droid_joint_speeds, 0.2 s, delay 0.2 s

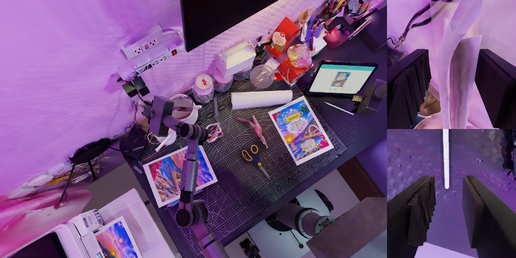R joints 113 -30 -98 -108 78 108 13, 248 -487 68, -14 -8 -99, 52 -86 0, 25. L joints 12 74 -43 -45 -18 69 -101, 766 354 204, 71 25 -65, 61 -68 41, 39. Camera 423 332 1151, 16 -10 -98, -56 -83 -1

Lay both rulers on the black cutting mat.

[0.00, 0.00, 0.00, 0.00, 0.00, 0.00, 0.00, 0.66, -0.01, 0.12, 0.19, 0.08, 0.31, 0.03, -0.30, 0.75]
